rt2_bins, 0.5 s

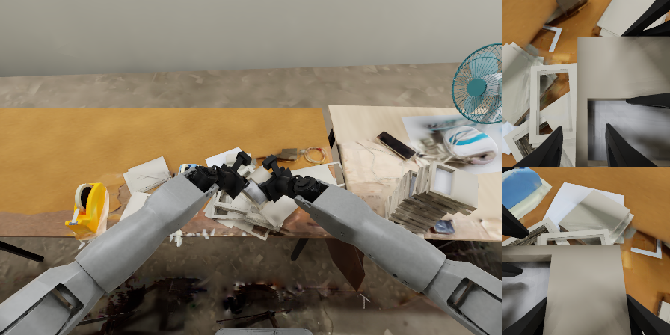R 605 12 140, 56 52 -65, 68 -73 0, 60. L 597 93 149, 44 -49 -76, -73 -68 1, 35. Base. Head 0 56. Camera 159 61 887, 56 0 -83, 0 -100 0

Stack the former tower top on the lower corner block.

0 128 128 128 128 128 128 199 134 126 122 128 127 129 162 128 128 128 128 128
